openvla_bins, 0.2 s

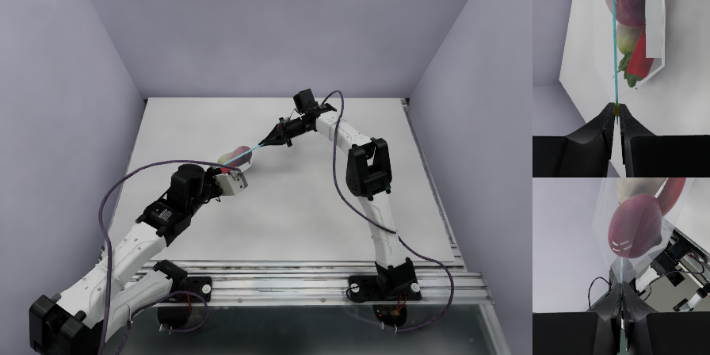R -13 -113 886, -92 34 20, 39 86 33, 2. L -171 -6 792, 26 -44 86, 38 86 33, 6. Camera 856, 0 -50 -86

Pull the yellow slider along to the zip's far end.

128 128 128 128 128 128 0 127 129 127 128 128 128 0
